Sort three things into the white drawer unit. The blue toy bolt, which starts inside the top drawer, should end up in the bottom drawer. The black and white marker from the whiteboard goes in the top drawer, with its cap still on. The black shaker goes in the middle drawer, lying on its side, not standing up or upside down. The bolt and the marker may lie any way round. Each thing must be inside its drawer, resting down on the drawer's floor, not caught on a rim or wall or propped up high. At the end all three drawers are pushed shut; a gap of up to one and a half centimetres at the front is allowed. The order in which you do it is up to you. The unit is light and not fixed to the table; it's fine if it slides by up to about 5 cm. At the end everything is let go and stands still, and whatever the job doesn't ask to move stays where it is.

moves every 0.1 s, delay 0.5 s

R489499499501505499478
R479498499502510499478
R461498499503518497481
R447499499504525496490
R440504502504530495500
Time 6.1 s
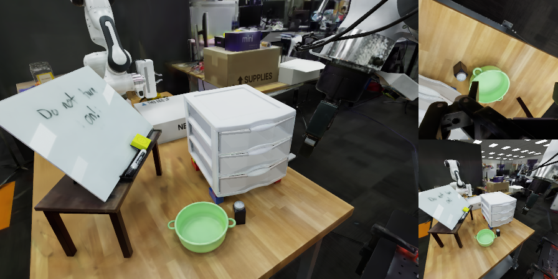C530 R546564349469594489451475417088e658473285

R439509506504533494500
R443517514504532494500
R446523520504530494500
R448536529503526495500
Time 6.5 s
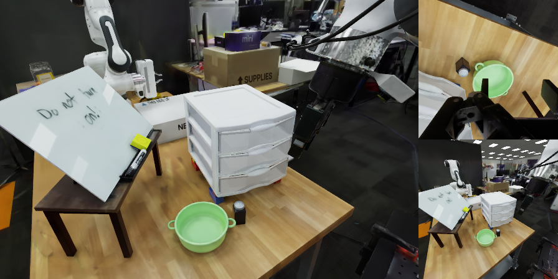C530 R539563349469595497440478423065e653471285

R449547535502522495500
R456559541501519496500
R462566544500517497500
R472571544500517498500
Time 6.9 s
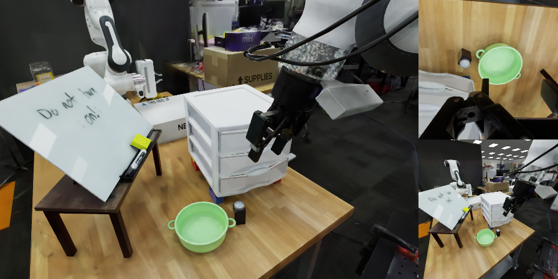C530 R522566349474596511418485445065e637467289

R479574542500517498500
R489569535501520498500
R496564529501522498500
R504554522503526497500
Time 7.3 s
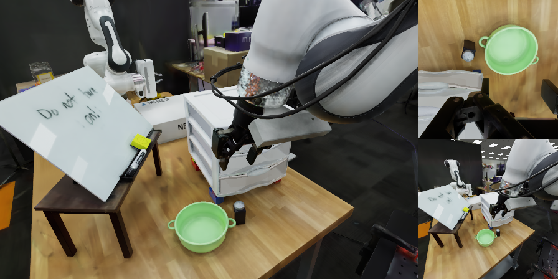C530 R511580359482596520408491462065e618466302

R510546517505530497500
R517539511506531496500
R524534508506532494500
R524525506506527495500
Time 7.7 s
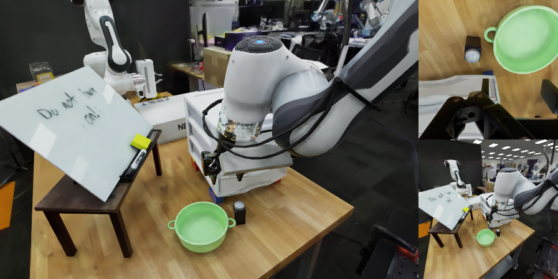C530 R508601370489596524402494480065e603470320

R522519505506522495500
R515511504505514496500
R510505504503508497500
R506501505503505498500
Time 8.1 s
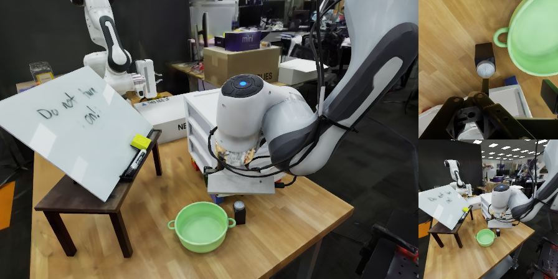C530 R513615374500596529401497510065e595475328

R505499505502503498500
R505499504502502498500
R505500503502501498500
R504500503
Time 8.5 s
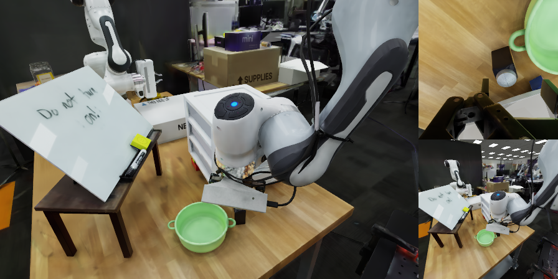C530 R517620373508595531404499526065e592477329

R503500502
hold
hold
hold
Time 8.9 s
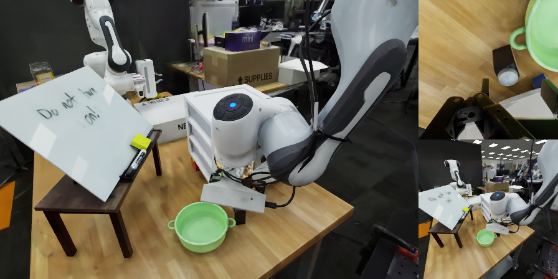C530 R517619374509594532404500528065e592477329

hold
R500508502
R501517505
R501530508
